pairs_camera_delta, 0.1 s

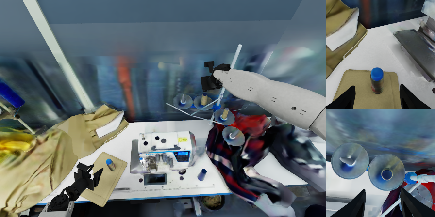R 233 -119 850, -3 8 100, 99 -17 4, 44. L -332 301 808, 32 -37 87, 94 27 -23, 55. Base. Camera 1001, 0 -66 -75

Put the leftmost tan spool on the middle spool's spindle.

R: position x=-3 y=+11 z=-31 rotation rx=+1.1 ry=-0.1 rz=+4.9 grip=+1 | L: position x=+0 y=+0 z=+0 rotation rx=+0.1 ry=+0.0 rz=+0.0 grip=+1 | base forward=+0 left=+0 turn_left=+0.0
